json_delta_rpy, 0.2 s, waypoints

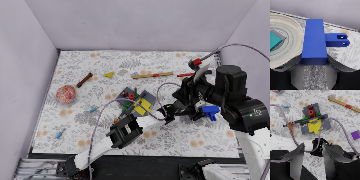R 273 -145 367, 59 62 -53, 62 -76 -19, 36. L 302 -354 70, 14 -98 -11, -98 -16 15, 36. Camera -5 10 909, 46 2 -89, 2 -100 0

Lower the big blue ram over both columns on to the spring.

{"right": {"position": {"x": -0.6, "y": -0.1, "z": 0.0}, "rotation": {"roll": -0.5, "pitch": -0.1, "yaw": 0.4}, "grip": 0.38}, "left": {"position": {"x": 19.5, "y": 20.5, "z": 50.0}, "rotation": {"roll": -4.0, "pitch": 0.3, "yaw": 1.0}, "grip": 0.00}}
